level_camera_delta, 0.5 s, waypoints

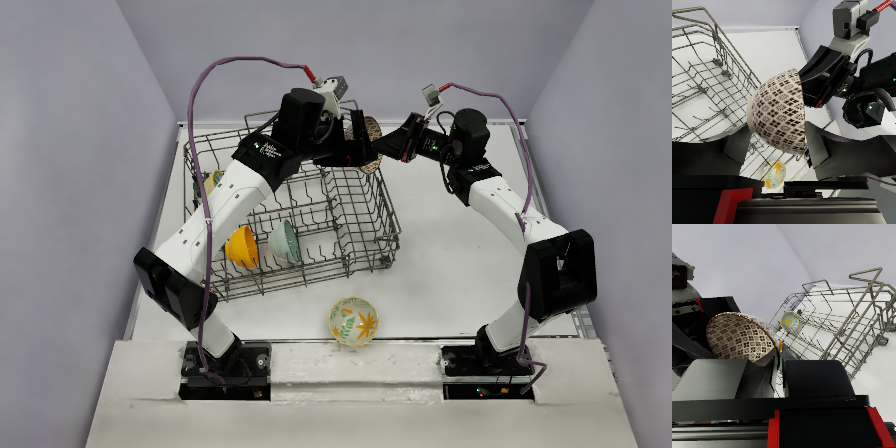R 84 640 570, -89 0 46, 32 69 64, 5. L 39 616 525, 63 48 61, 77 -49 -40, 82. Camera 966, 0 87 50, 100 0 0

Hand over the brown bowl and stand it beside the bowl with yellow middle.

R500500500500500500495 L501501505501498500500
